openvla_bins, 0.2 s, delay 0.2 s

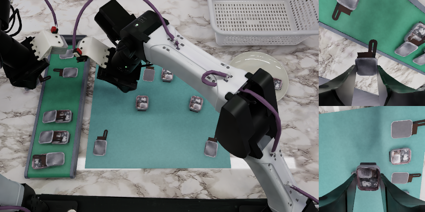R -99 -66 697, -46 31 83, 9 -91 40, 38. L -340 -72 678, 21 28 94, 50 79 -35, 34. Camera 704, 1 -40 -92

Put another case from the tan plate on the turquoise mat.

126 130 134 128 128 128 79 128 128 128 128 128 128 67
